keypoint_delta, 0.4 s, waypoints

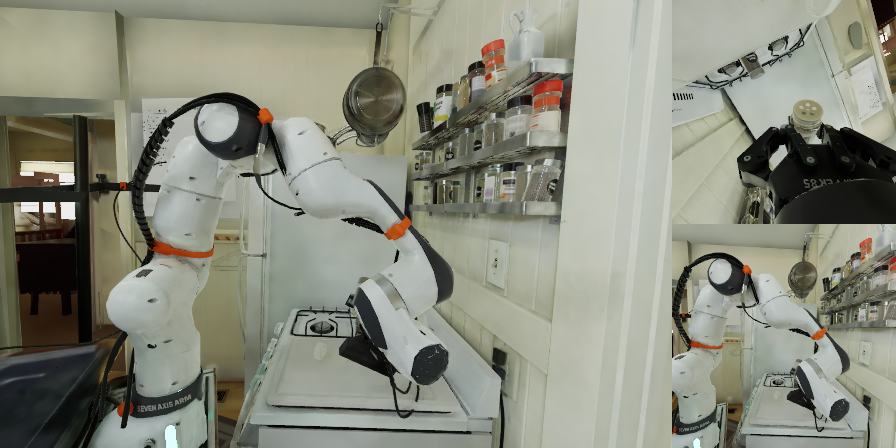R 81 269 706, -22 11 97, -88 -45 -14, 36. Camera 510, 0 7 100, 100 -5 0

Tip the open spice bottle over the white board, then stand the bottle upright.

R500499499469484495531517505
